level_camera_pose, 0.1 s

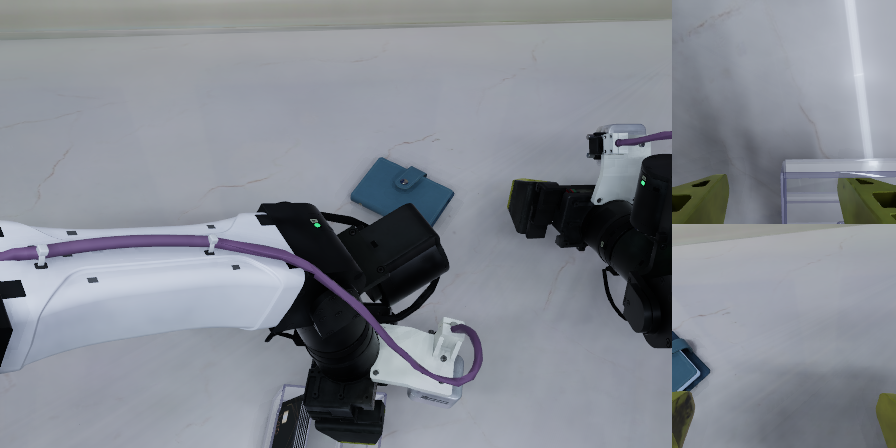R 256 627 496, -22 42 88, 97 16 16, 95. L 29 656 261, 23 97 -5, -16 -1 -99, 59. Camera 710, 0 82 58, 100 0 0
R564657374478542588597516516095 L507664315523597495484499401059

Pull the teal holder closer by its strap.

L508656316524597496485499401060
